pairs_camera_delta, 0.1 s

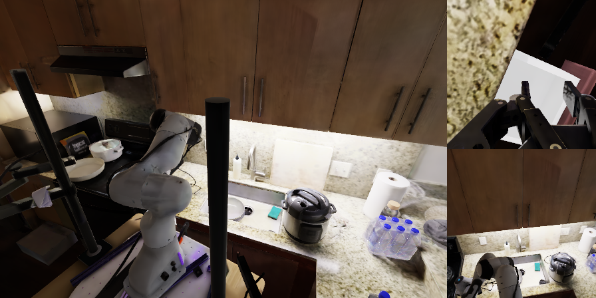R -398 361 1318, 9 94 32, 5 32 -95, 42. Camera 1182, 0 -88 -48

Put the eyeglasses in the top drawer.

position x=+29 y=-33 z=+32 rotation rx=+3.1 ry=-7.1 rz=-2.0 grip=+1
